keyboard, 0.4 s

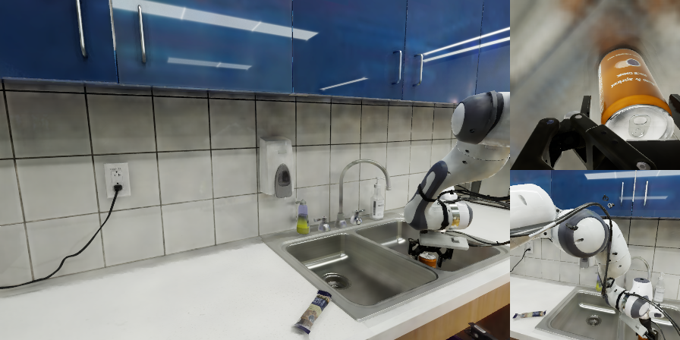R 656 505 909, 8 98 20, -94 1 34, 74. Camera 450, 0 13 99, 100 3 0

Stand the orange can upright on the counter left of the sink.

> r1 x57
